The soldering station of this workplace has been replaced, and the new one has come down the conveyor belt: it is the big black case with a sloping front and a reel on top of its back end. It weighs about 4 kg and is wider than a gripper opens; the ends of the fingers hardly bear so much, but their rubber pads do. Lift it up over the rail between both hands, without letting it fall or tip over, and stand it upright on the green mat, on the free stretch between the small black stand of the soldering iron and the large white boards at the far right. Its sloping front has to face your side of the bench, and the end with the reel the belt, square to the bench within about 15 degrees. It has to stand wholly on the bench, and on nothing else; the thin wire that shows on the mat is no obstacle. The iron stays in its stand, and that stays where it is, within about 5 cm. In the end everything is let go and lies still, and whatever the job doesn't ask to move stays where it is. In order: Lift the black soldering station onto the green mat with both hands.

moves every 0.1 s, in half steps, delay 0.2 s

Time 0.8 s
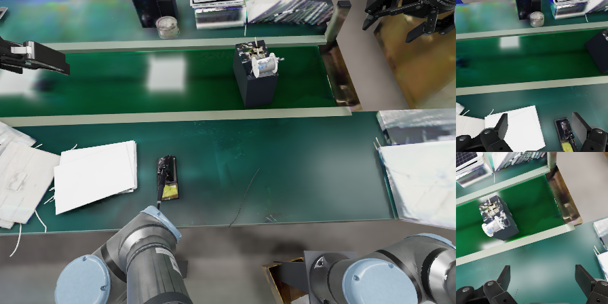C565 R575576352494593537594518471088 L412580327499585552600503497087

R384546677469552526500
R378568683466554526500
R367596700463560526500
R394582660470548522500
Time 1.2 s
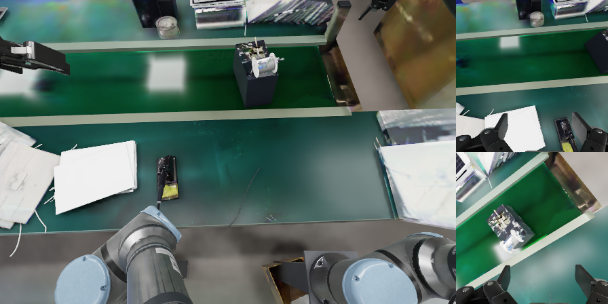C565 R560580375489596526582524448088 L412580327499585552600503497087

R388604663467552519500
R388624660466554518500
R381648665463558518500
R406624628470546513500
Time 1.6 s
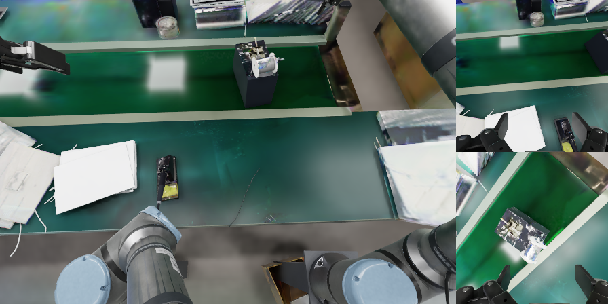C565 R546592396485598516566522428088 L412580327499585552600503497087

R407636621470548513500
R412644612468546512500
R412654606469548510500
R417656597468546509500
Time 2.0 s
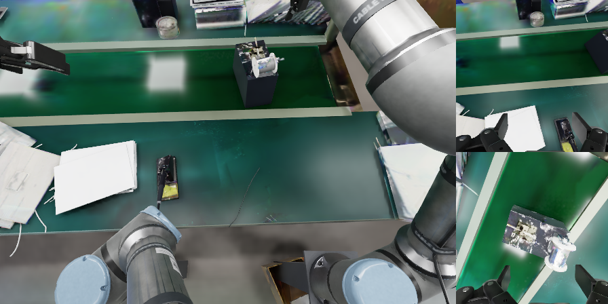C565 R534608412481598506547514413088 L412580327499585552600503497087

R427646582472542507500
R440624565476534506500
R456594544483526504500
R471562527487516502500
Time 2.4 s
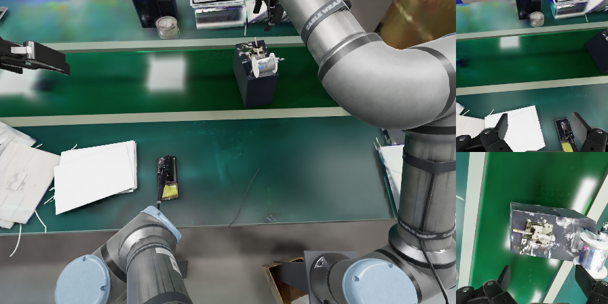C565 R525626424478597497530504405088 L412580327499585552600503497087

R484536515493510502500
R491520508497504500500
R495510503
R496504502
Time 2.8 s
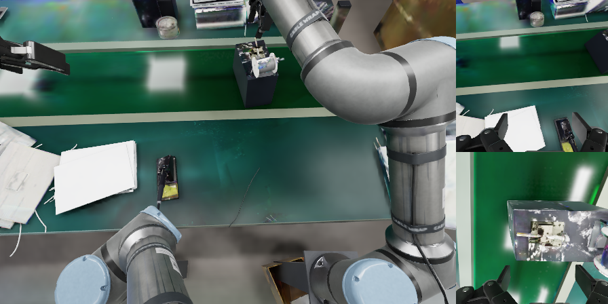C565 R522633427477597494523500403088 L412580327499585552600503497087

R496502502
hold
hold
hold
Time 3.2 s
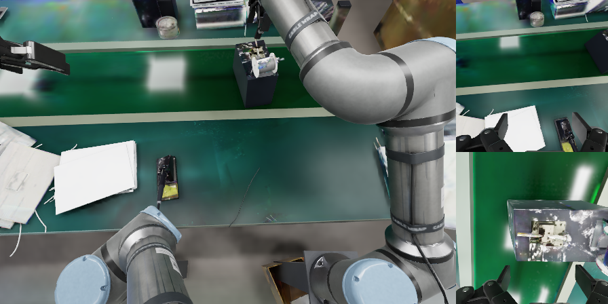C565 R521633427477597494523500403088 L412580327499585552600503497087

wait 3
L499500501
L500500506501498499500
L499502513500496497500
L499502523501492496500
L499504531501490493500
L500506543502486491500
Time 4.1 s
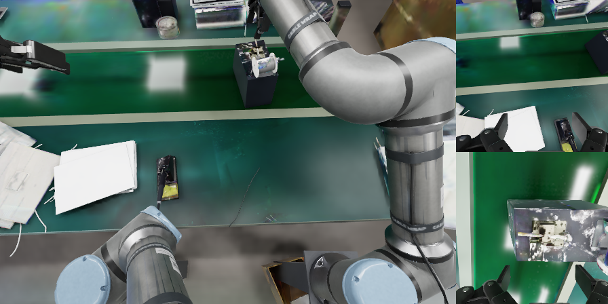C565 R521634427477597495523500403088 L412580328499585552600502498087

L502508552505484488500
L504510562505480486500
L509514572505478483500
L514516581506474481500
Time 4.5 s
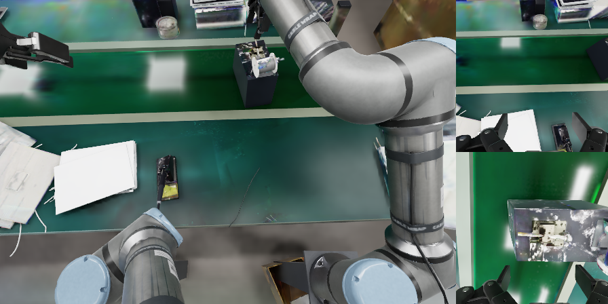C565 R521634427477597495523500403088 L412580333500585553600498503087

L520520589506472478500
L527524599507470477500
L535528605507468474500
L545532612508466473500
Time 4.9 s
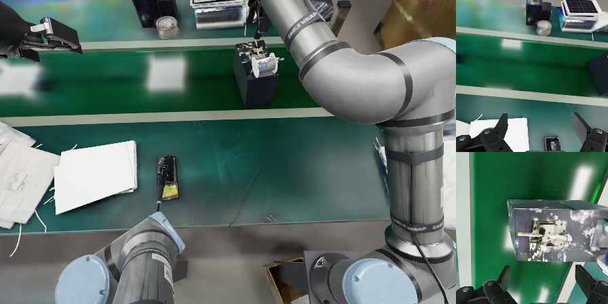C565 R521634427477597494523500403088 L414582343501583555598490514087

L558534615508466470500
L570538617509464468500
L581542620509464465500
L594548620509464463500
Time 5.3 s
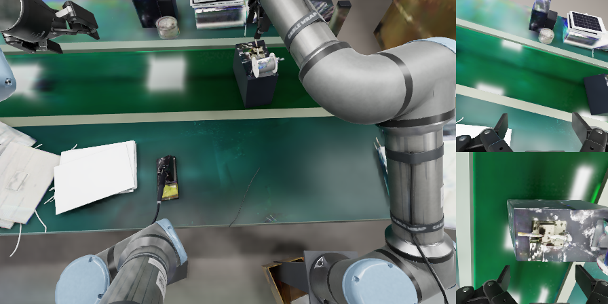C565 R521634427477597494523500403088 L420586357502581558594478527087

L607552618509462460500
L621556614509462457500
L633560609510462455500
L644564603508464454500
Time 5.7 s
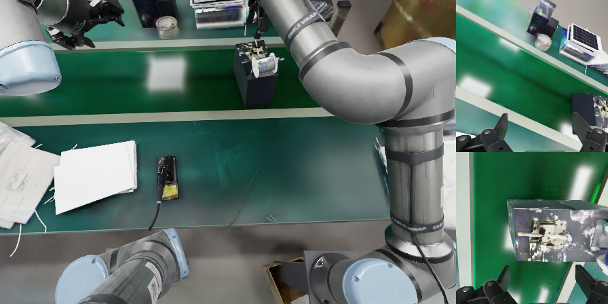C565 R521634427477597494523500403088 L431591371506578562584463540087

L655568597508464451500
L664570586507464450500
L671572576505466449500
L678574564505466449500
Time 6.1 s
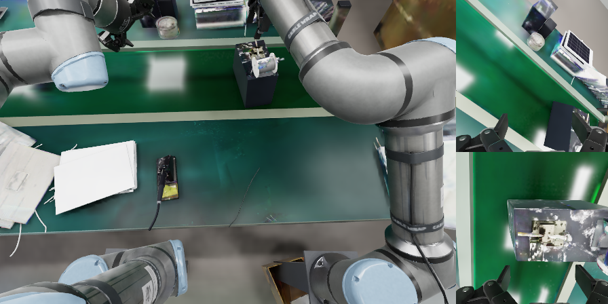C565 R521634427477597494523500403088 L448599383510574566568446550087

L680576552504468447500
L684578539502470446500
L685578530502472446500
L682576517499472446500
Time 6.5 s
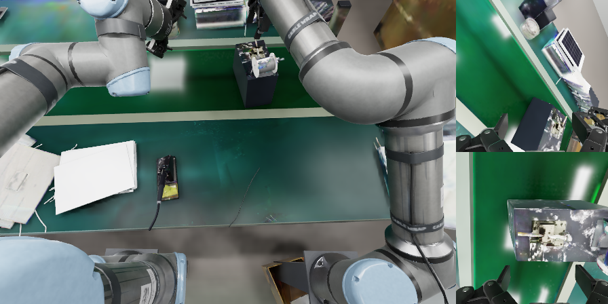C565 R521634427477597494523500403088 L469607391517570570547432557087

L679574506499474446500
L674572496498476448500
L665570488497478449500
L658568482496480454500
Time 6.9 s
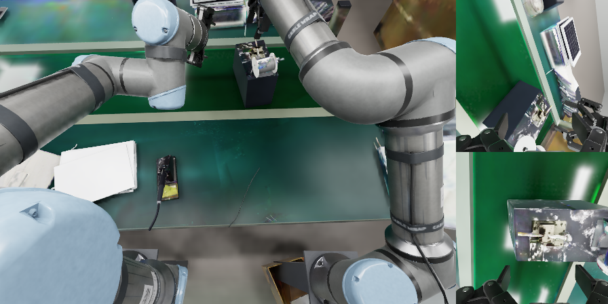C565 R521633427477597494523500403088 L491616393524565572524424561087

L646564477494482455500
L634560472493484459500
L621554471493486462500
L607548469495488466500
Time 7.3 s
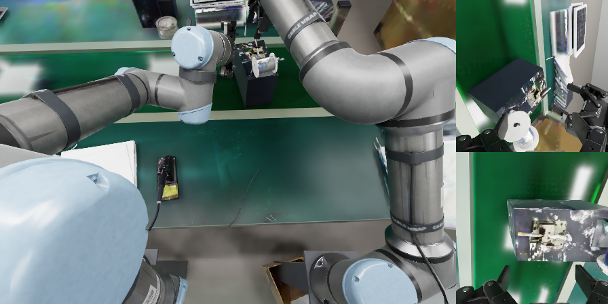C565 R521633427477597494523500403088 L509624391530561573504422563087

L593542470494490471500
L576536474496492475500
L560530478496494480500
L543522485496496486500
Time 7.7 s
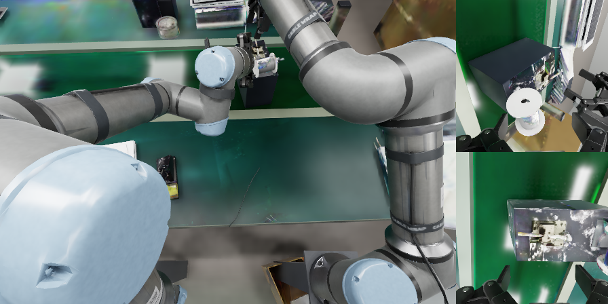C565 R521633427477597494523500403088 L522629388535558573490424565087

L528514490499498492500
L517508493
L508506497
L504504498
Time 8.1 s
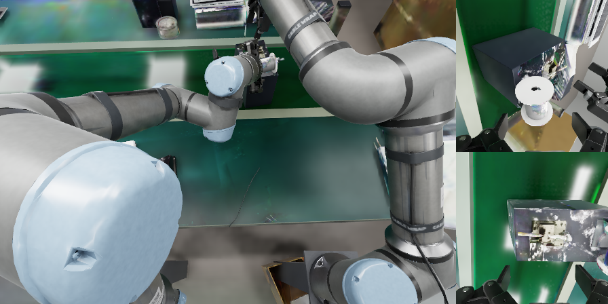C565 R521633427477597494523500403088 L527632386537557573485426565087

hold
hold
hold
hold
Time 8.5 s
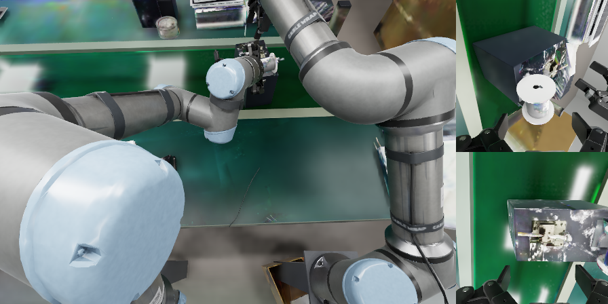C565 R521633427477597495523500403088 L528632386537557574485425565087

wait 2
R499510504500502500468 L503506508
R496518507500502500468 L505514518
R495528512500502500468 L510520528
R494534513 L512520532
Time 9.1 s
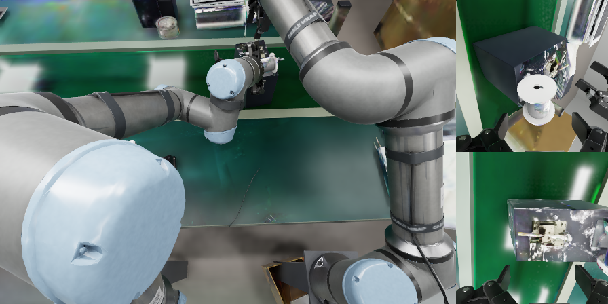C565 R521634427477597495523500403088 L528633386537557573485426565087

R495538512497502500482 L512520532500502500500
R493538507 L512518532
R493538505 L512518529
R492536503 L513516528
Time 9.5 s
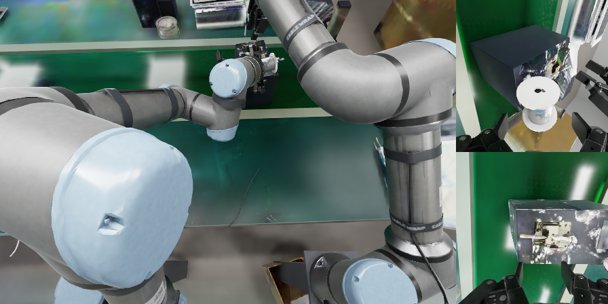C565 R521637429477597495522500403056 L529636390537557573485426565087

R492536501 L512516526
R490536499 L511514523
R491534498 L510512522
R491530498 L510512519
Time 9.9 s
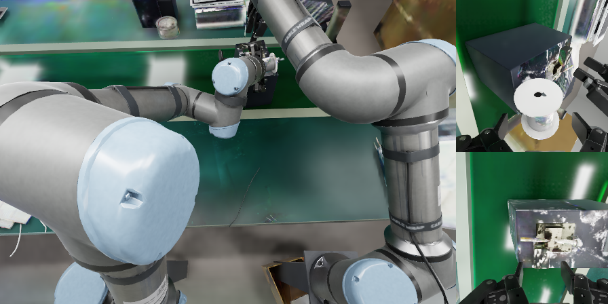C565 R520640429476597495522500402056 L530638393538557573485426565087

R491528498 L510510516
R491524498 L510510516
R491522498 L509508514
R493520499 L508506512
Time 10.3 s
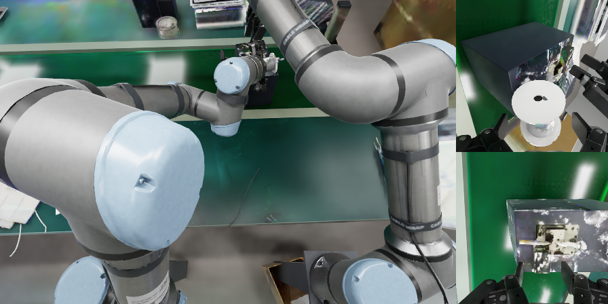C565 R519643429476597494522500402056 L531640395538557573485426565087

R493520499 L506506511
R493518499 L506504511
R494518498 L505504510
R494516498 L503502508
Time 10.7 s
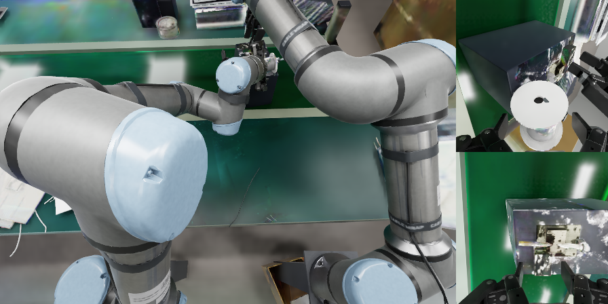C565 R519645429476597495522500402056 L532641396538557573486426565087

R494514498 L503502508
R496512499 L503502508
R496512499 L503502508
R496512499 L503502508
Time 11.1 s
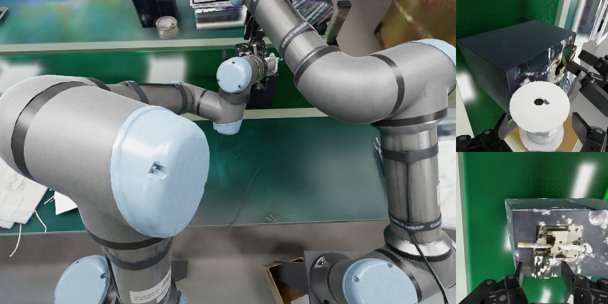C565 R519647429476597494522500402056 L533641397538557573486426565087

R496512499 L505502507
R496512499 L505502507
R496510499 L505502507
R497510500 L505502507
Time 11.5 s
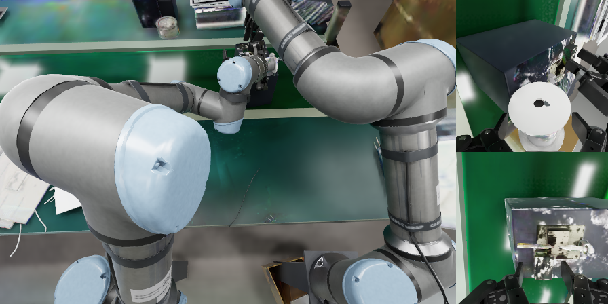C565 R518648429476597494522500402056 L533642398538557573485426565087

R497510500 L503502508
R499510499 L503502508
R499508499 L503502505
R499506499 L502500504
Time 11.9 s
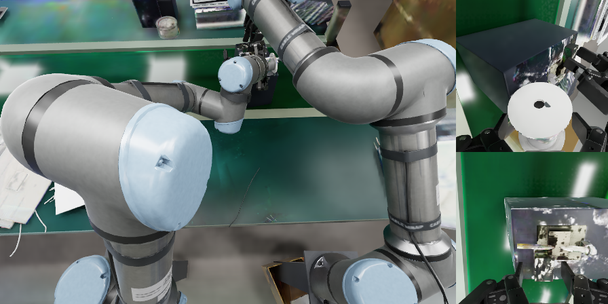C565 R518649429476597494522500402056 L533642399538557573485426565087

hold
hold
hold
hold
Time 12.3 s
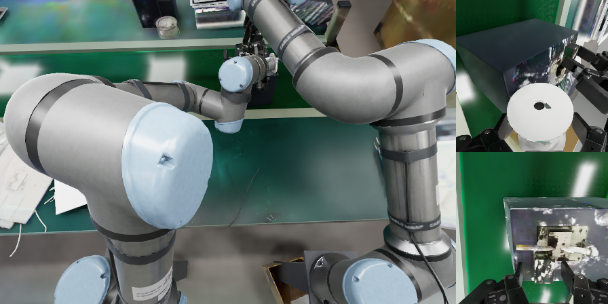C565 R518649429476597494522500402056 L534643399538557573485426565087

R501500499500500500460 L501498501500500500460
R501500496500500500460 L500500500500500500460
R501500496500500500460 L500500500500500500460
hold
R501494499503500500460 L500502500500500500460
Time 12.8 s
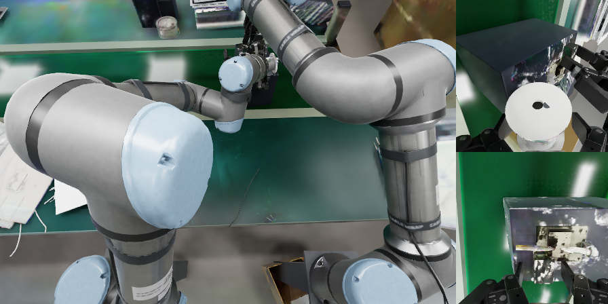C565 R518650428477597494522499402042 L534642399538557573485426565072

R500490500503500500473 L500498500500500500460
R500490500503500500473 L499498501500500500460
R500490500500500500473 L499498501500500500460
R500490500
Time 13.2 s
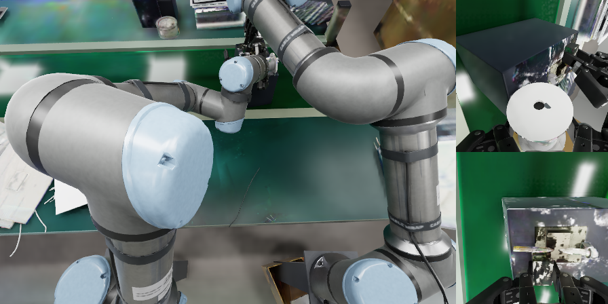C565 R518650428477597494522499402027 L534643399538557573485426565069

R500490500
R500490500
R500492500
R500492500
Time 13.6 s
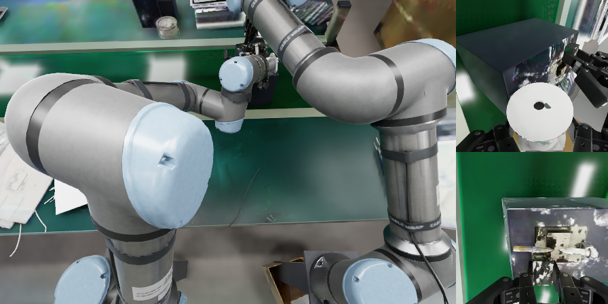C565 R518650428477597494522499402027 L534643399538557573485426566069

R500492500
R500492500
R500492500
R500492500
R500490500
R500488500 L499496501
R500486500 L499492501
R499482501 L499490501
R500480503 L499486501
R500476503 L497484503
R499474504 L497480503
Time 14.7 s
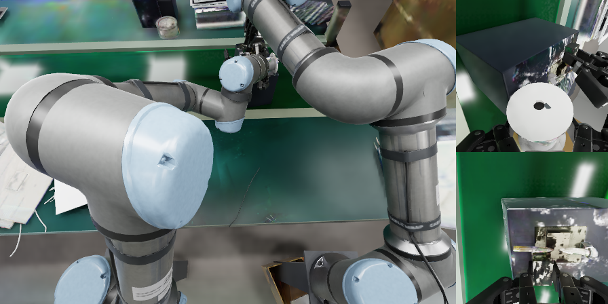C565 R518650428477597493522498402027 L534642399538557573486426566069

R499472504 L498476506
R500500500500500500490 L500500500500500500490
hold
R500510500
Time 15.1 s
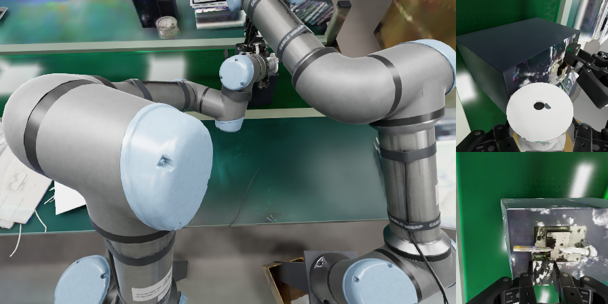C565 R518650428477597493522498402027 L534642399538558572486427567069

R500520497
R500518497
R501516496
R501516496
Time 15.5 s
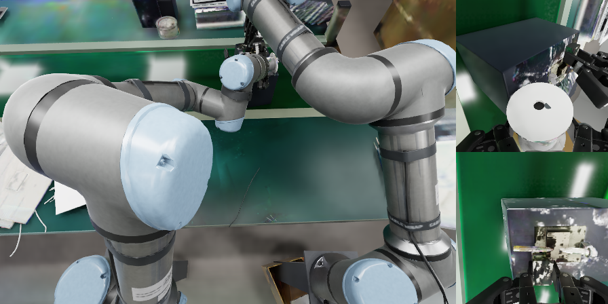C565 R518650428477597493522499402027 L534642399538558572486427566069

R503516497
R503516497
R503516497
R503514497 L501498499
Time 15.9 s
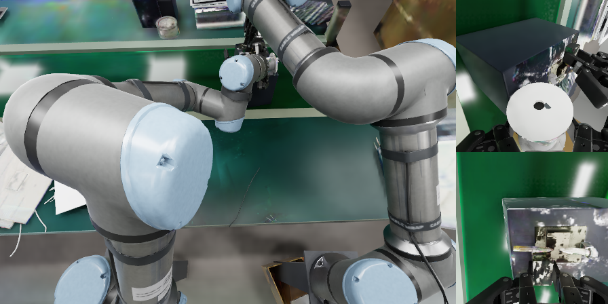C565 R518650428477597494522499402027 L534642399538558572486426566069

R503512497 L501496499
R503510497 L501494499
R503508497 L500492500
R503504497 L501490501
R504502498 L501488501
R504500498 L501486501
R504498498 L501484501
R501496499 L500482500
R501494499 L500480500
R501492499 L500478500
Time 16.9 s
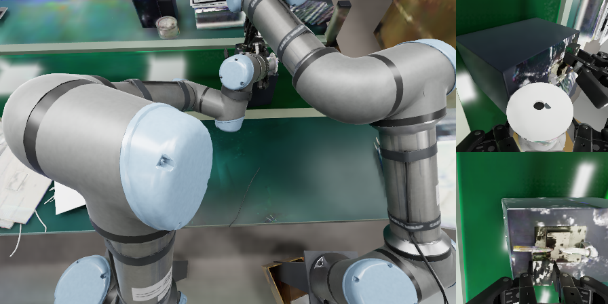C565 R518650428477597493522499402027 L534642399538558572486427567069

R501490501 L500476503
R501486501 L500474503
R500484503 L499472504
R500482503 L500470506
